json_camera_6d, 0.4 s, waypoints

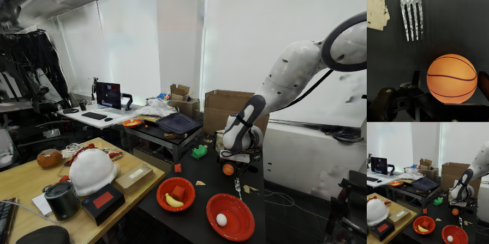R 265 282 760, 2 92 38, -95 -10 29, 78. Camera 563, 1 -93 -36
{"arm": {"position": [0.265, 0.282, 0.760], "rotation": [-0.311, 0.366, -0.877, -0.950, -0.104, 0.293], "gripper": 0.078}}

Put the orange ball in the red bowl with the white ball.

{"arm": {"position": [0.262, 0.287, 0.760], "rotation": [-0.320, 0.349, -0.881, -0.947, -0.127, 0.294], "gripper": 0.078}}
